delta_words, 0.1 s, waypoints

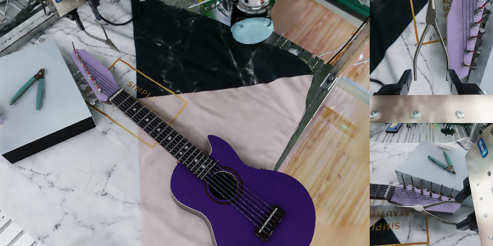R -216 628 625, 24 95 -21, -70 1 -72, 48. Camera 758, 5 88 47, 100 -6 0

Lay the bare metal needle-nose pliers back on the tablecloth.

R right 16 down 46 away 28 cw 1 tipleft 1 close 23
